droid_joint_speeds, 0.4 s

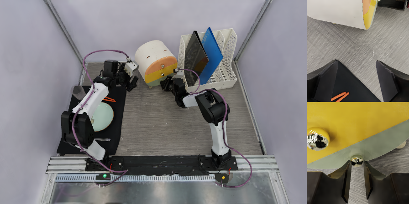R joints 27 123 64 45 2 30, 503 -29 65, 87 42 -24, 27 -83 -49, 22. L joints -12 94 77 -23 24 30, 430 157 187, 59 -56 -59, -75 -64 -15, 69. Camera -160 8 963, 50 3 -87, 0 -100 -3

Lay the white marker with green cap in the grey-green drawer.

[0.00, 0.00, 0.00, 0.00, 0.00, 0.00, 1.00, 0.00, 0.00, 0.00, 0.00, 0.00, 0.00, 0.21]
